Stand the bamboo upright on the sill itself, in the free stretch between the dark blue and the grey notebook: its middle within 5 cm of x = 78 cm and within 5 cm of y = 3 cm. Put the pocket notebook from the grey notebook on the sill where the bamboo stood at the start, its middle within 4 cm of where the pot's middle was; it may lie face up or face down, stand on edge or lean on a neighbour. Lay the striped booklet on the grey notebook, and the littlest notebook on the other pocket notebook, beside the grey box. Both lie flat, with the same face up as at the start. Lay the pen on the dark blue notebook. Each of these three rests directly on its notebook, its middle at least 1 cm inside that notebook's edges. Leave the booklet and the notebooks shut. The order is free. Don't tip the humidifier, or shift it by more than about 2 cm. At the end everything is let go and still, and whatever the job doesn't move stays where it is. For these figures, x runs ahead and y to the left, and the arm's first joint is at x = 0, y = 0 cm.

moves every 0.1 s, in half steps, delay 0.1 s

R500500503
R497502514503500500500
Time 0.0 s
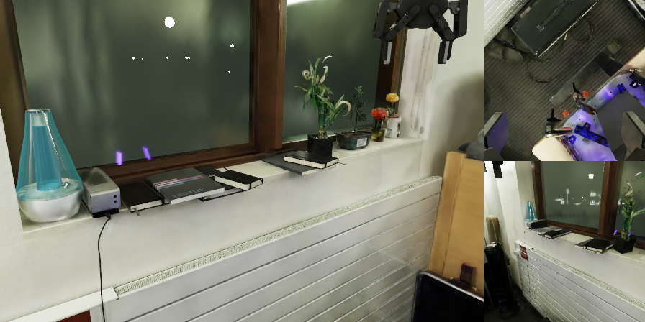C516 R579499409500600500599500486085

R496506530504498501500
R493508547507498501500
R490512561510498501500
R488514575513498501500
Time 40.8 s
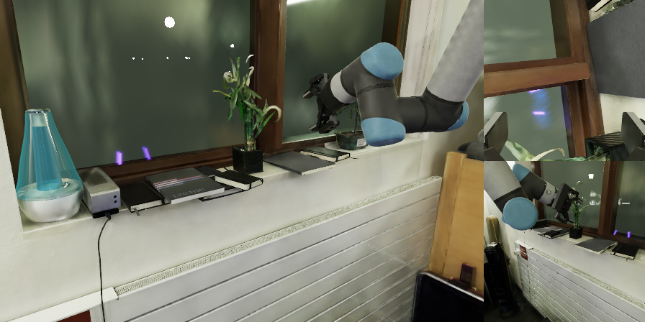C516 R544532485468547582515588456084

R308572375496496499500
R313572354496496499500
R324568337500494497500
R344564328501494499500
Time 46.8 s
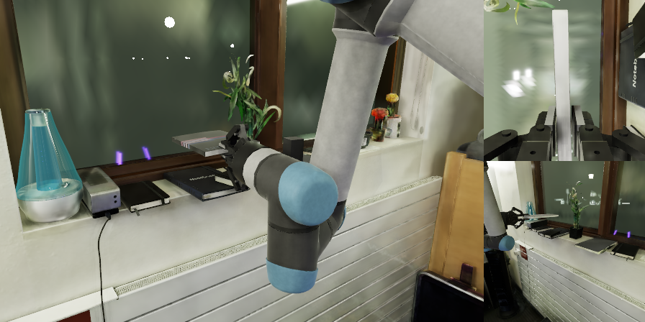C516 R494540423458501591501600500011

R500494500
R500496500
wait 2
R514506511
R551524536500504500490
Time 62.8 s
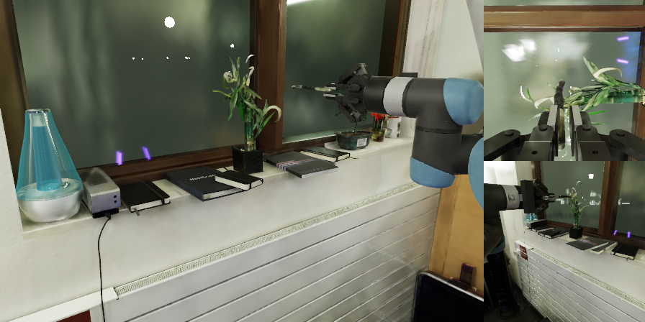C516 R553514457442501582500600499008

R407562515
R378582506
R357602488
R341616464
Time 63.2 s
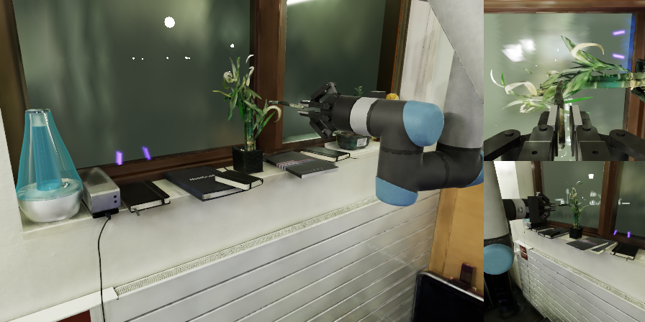C516 R536526458442501582500600499008

R338626439
R350628416
R369624402
R395610399
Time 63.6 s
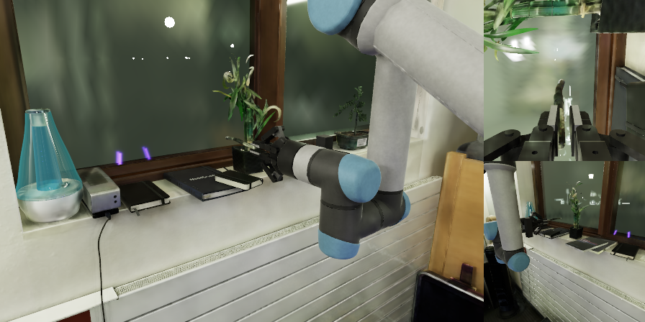C516 R508549447442501582500600499008

R423586413
R454554441
R480522475
R494504494
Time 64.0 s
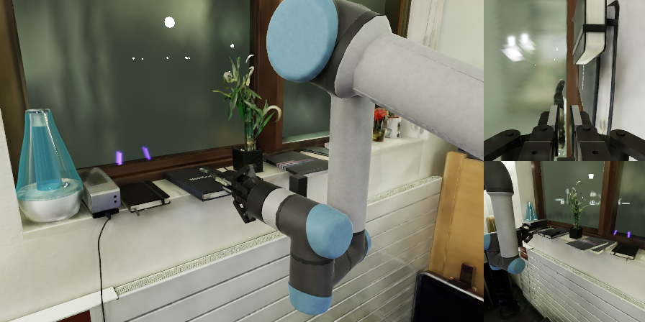C516 R495563433442501582500600499008

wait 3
R499504504
R496508507
R493512510
R493510510
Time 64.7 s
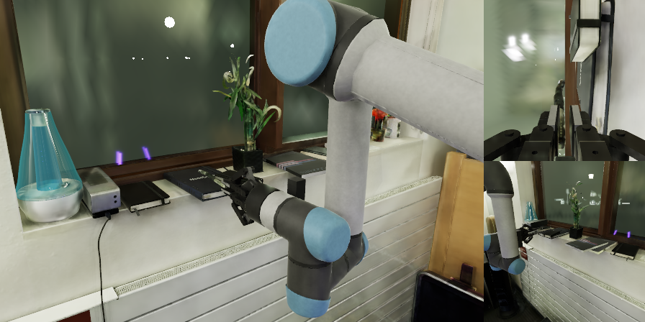C516 R494564433442500582500600499008

R493510510
R494508509
R496508507
R496508507
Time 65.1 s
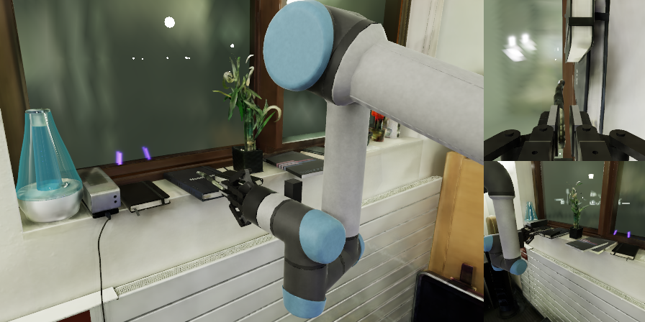C516 R493566435442500582500600500008

R496508507
R496506507
R497506506
R499506504
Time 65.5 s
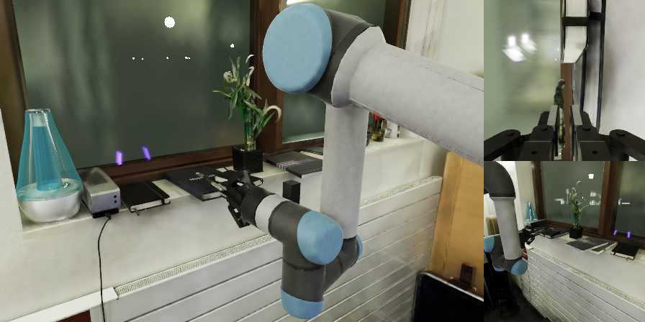C516 R492567436442500582500600500008

R499506504
R499504504
R497504506
R497506506
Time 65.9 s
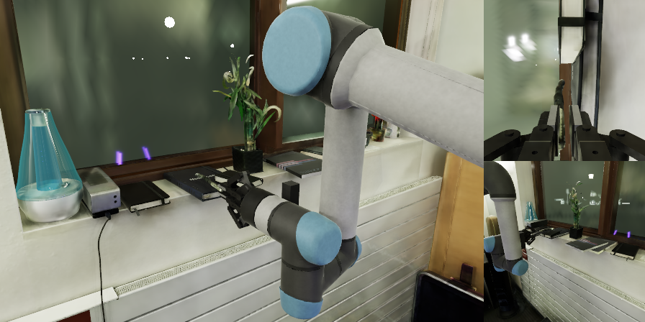C516 R492567436442500582500600500008

R497506506
R499506504
R499504504
R497506506
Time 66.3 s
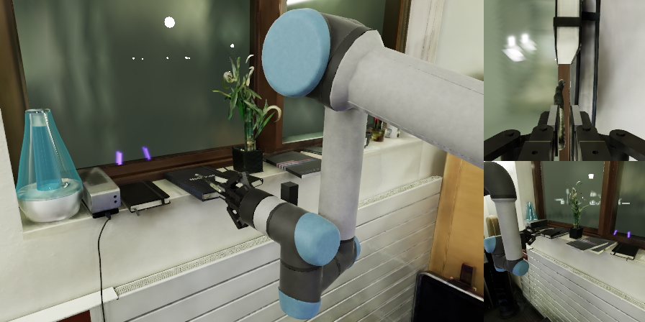C516 R491568437442500582500600500008

R497504506
R499504504
hold
hold
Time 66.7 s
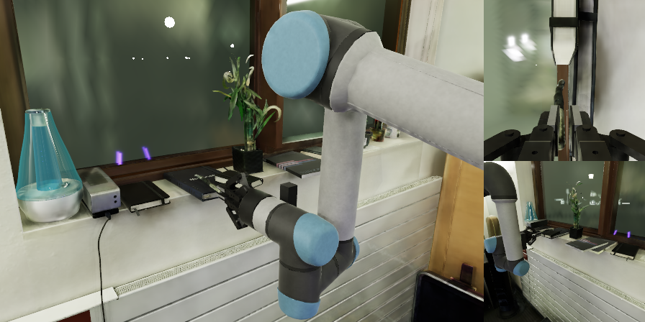C516 R491569437442500582500600499008

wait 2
R500500500500500500540
R500500500500500500540
R500500500500500500540
R500500500500500500540
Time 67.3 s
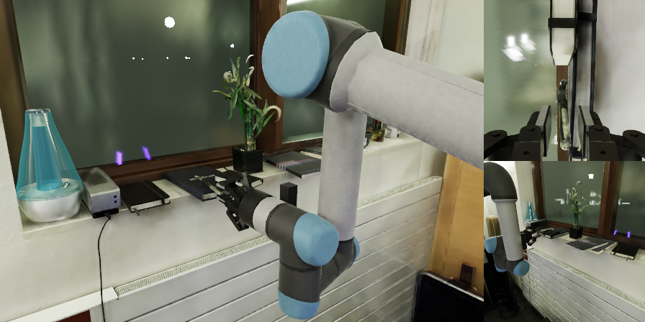C516 R491569437442501582500600499028

R500500500500500500540
R500500500500500500537
R500500500500502500524
R500500500500502500511
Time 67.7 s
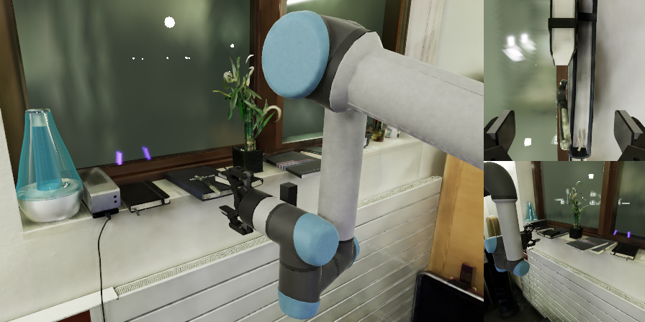C516 R491569438442501582500600499079

hold
hold
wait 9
R507488487
R515478476
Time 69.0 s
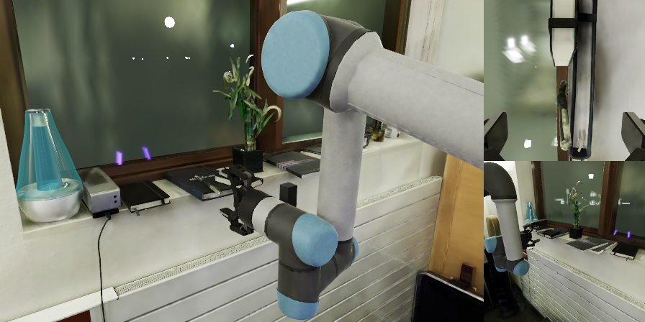C516 R491569437443501582500600499085

R525458469499500499500
R532446470496500496500
R523456480
R510478493
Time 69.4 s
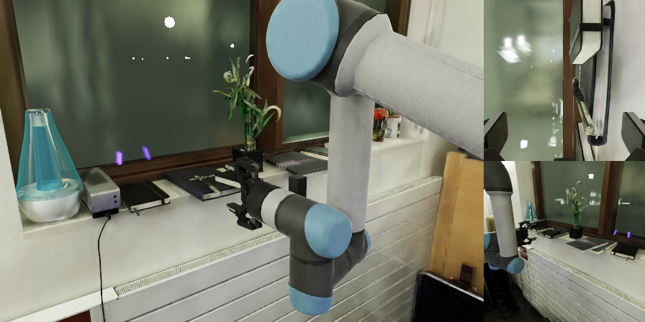C516 R496562432443503582502600498085

R499494501
R500494500
R500496500
R500494500
R499496501
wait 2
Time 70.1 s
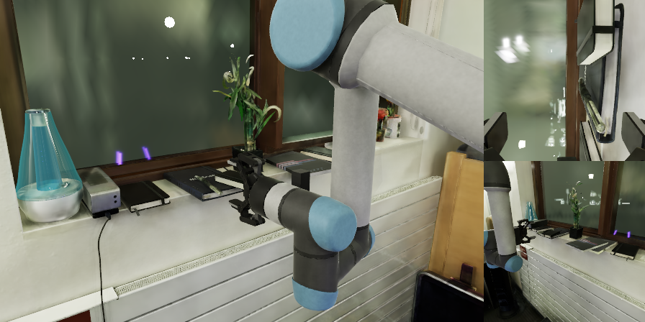C516 R496561432443504582502600497085

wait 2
R504498504496502499500
R518492513486504492500
R540488520473506482500
R564488518463508475500
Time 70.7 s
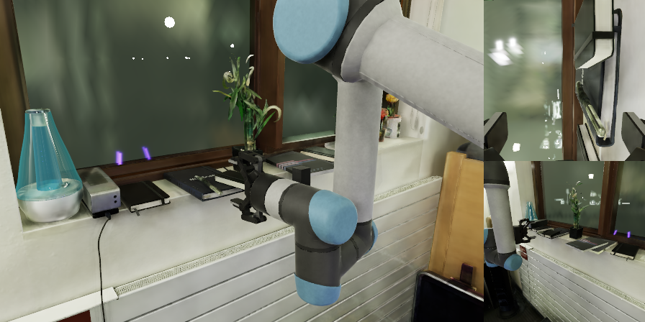C516 R498560433444510582505600492085

R578494507459510473500
R576500494463510478500
R558502490473508485500
R528502494487504493500
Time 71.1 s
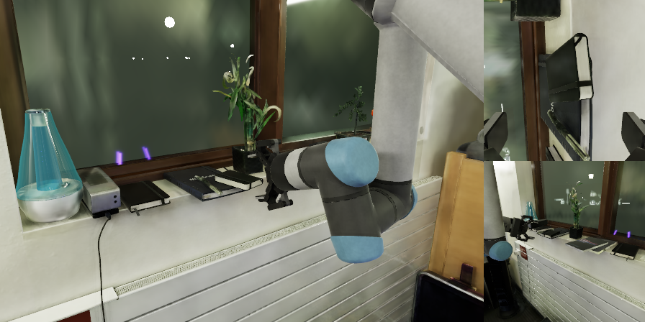C516 R511559434453537580519593468085

R507500499
hold
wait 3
R494502509506500503500
R480506531517500511500
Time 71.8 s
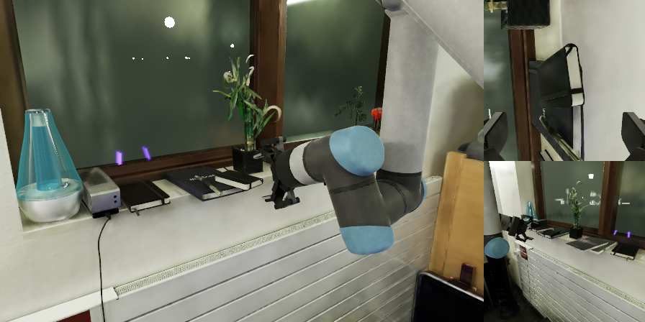C516 R513559434454541579520591465085

R466516554531500520500
R465530564541500524500
R476542552545500525500
R492546534541500521500
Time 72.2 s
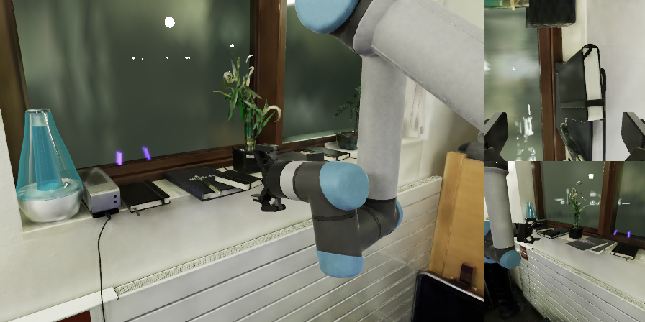C516 R507562442450518585509598484085

R501536516528500514500
R504520504513500507500
R503508500
hold
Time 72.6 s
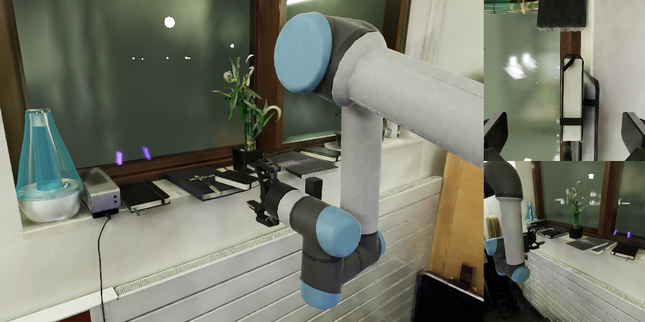C516 R507567446450500586500600500085

hold
hold
hold
hold
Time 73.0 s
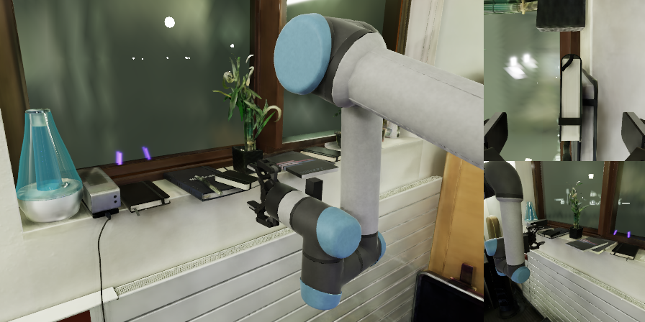C516 R507567445450500586500600500085

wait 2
R496502504500500500460
R493506510500500500460
R494504509500500500460
R497504503500500500460
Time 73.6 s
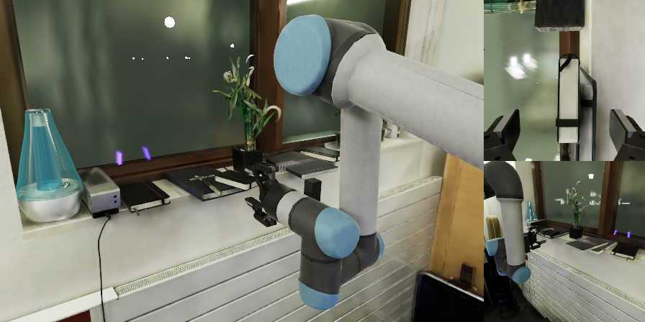C516 R506568446450500586500600500059

R499500499499500499460
R500500500499500499460
R500480500500500500474
R499460499500500500484
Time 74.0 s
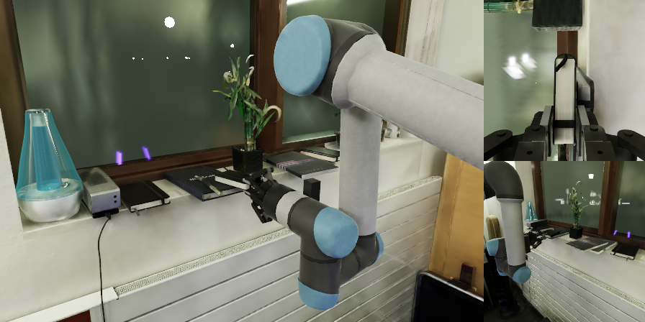C516 R506568447450500586500600500016

R483434494500504500484
R469424489500508500484
R450424482500514500490
R445432479500516500490
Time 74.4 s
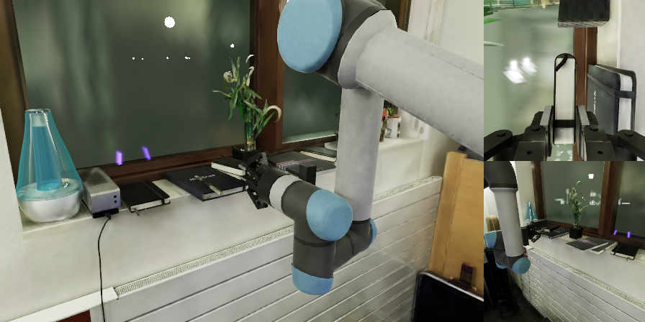C516 R503558446452500588500600500016

R460458486500510500490
R483478494
R500494500
R500494500
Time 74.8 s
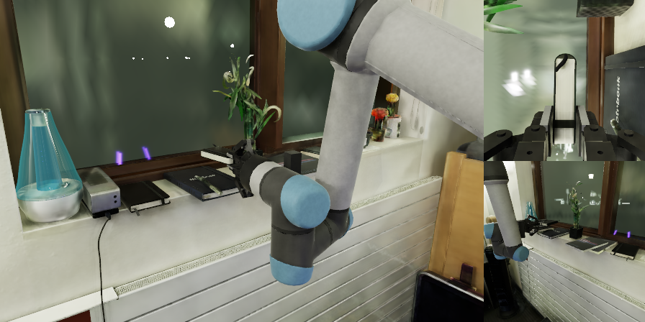C516 R497552443457501590500600499016

R500494500
hold
hold
hold
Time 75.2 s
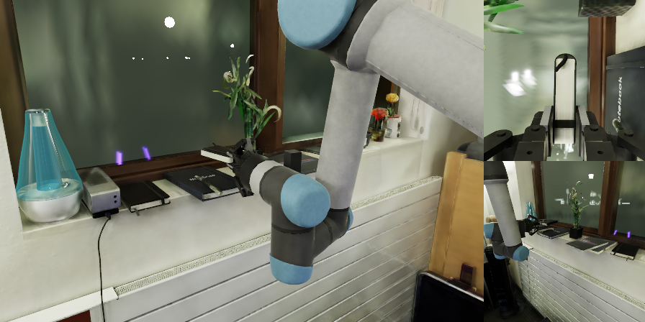C516 R497551444457500590500600500016

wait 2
R489506497
R455518489
R409534478
R371546460
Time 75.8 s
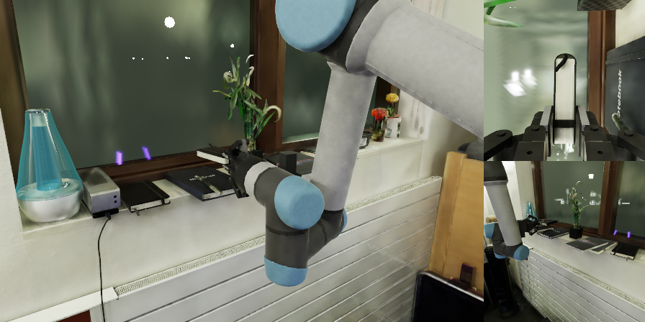C516 R492552442457500590500600500016

R351554440
R347554422
R360548412
R388538417
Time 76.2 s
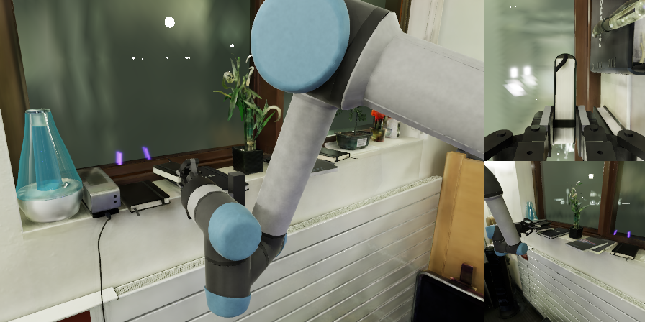C516 R466560431457500590500600500016

R430528440
R470518473
R493512493
R500508500
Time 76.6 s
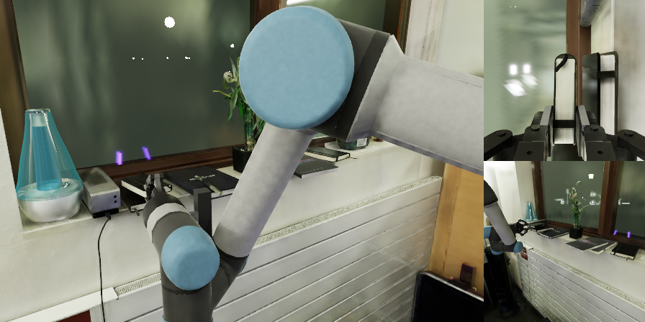C516 R454564422457500590500600500016

R500508500
R501508499
R501508499
R500506500
hold
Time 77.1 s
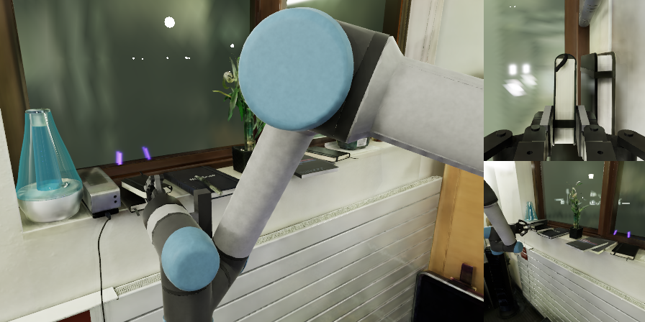C516 R454564422457500590500600500016

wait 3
R500502500
R500504500
R500506500
R500506500
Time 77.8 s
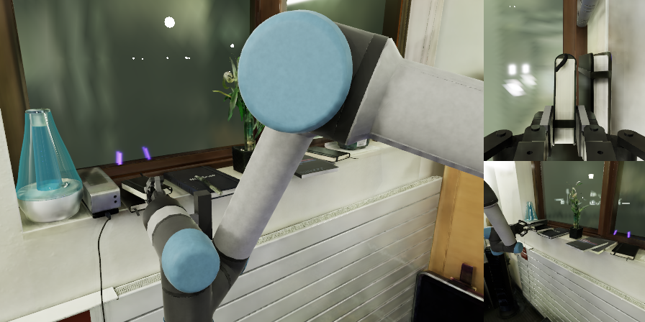C516 R454565422457501590500600500016

R500506500
R500504500
R500504500
R500504500
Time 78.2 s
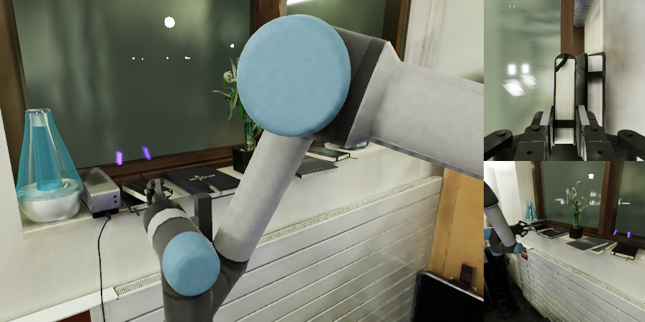C516 R454566422457501590500600500016

R500506500
R499506501
R499504501
R499504501
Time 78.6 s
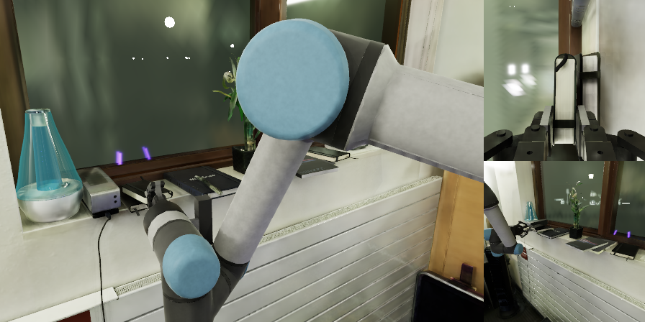C516 R454567422457501590500600500016

R500504500
hold
hold
hold
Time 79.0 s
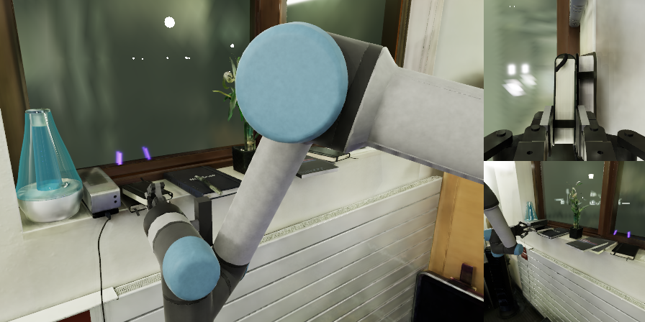C516 R454568422457501590500600500016

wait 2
R500500500500500500540
R500500500500500500540
R500500500500500500540
R500500500500500500540
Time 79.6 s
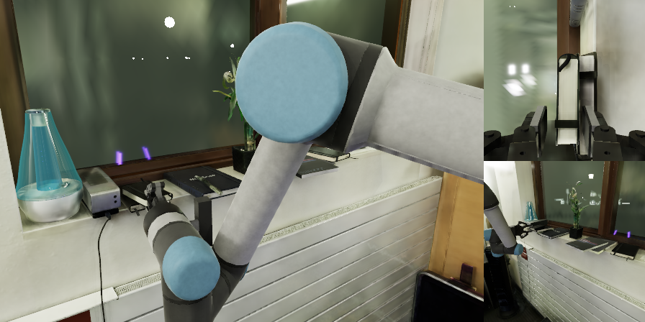C516 R454568422457500590500600500035

R500500500500500500540
R500500500500500500530
R500500500500500500517
hold
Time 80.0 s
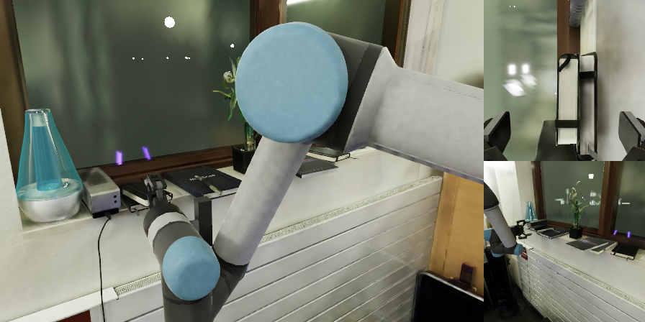C516 R454568422457500590500600500082

hold
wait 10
R508482480
R518464459
R527438442489500494500
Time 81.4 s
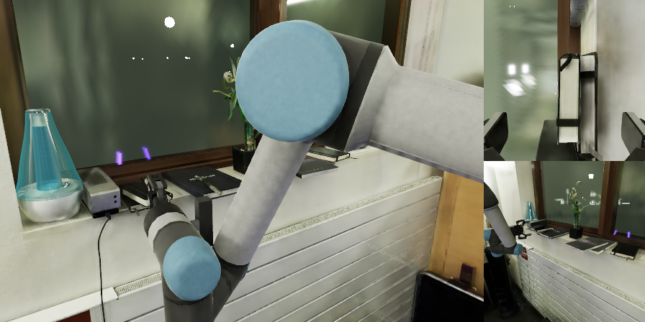C516 R455567420457501590500600500084

R529426439476500490500
R527420442465500485500
R525424446463502483500
R524430450463502483500
